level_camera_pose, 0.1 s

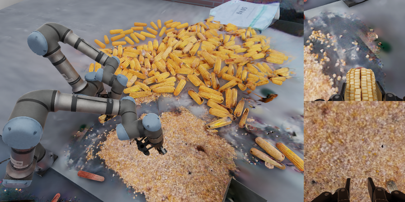R 34 945 506, 12 99 10, -60 -1 80, 33. L -325 1013 784, -46 82 -35, -60 0 80, 50. Camera 1114, 0 73 68, 100 0 0
R509736376512599510440499580033 L419753446454582465440500580050

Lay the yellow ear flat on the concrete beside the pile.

L419753446454582465440500580010
